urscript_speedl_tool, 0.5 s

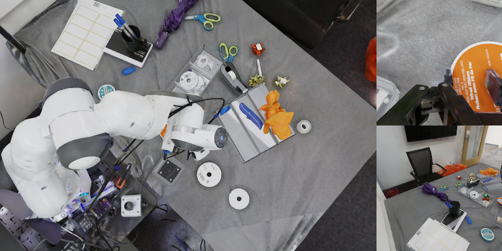R -75 1282 258, -54 82 19, 27 -4 96, 43. Camera 1351, 0 97 23, 100 0 0

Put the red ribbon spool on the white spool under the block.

speedl(in_tool([-0.044, -0.056, -0.125, -0.03, -0.01, 0.01]), a=5)
rq_move(247)
